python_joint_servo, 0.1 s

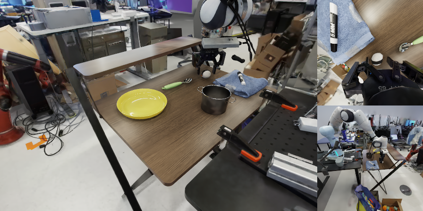R joints -20 49 5 -97 -6 147 25, 635 -181 26, 0 0 -100, 60 80 0, 70. Camera 211 464 376, 63 -51 -58, -65 -76 -3
arm.servo_j([-0.357, 0.853, 0.084, -1.700, -0.106, 2.568, 0.431])
arm.gripper.move(0.070)

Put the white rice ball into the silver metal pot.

arm.servo_j([-0.355, 0.851, 0.082, -1.701, -0.109, 2.568, 0.433])
arm.gripper.move(0.066)
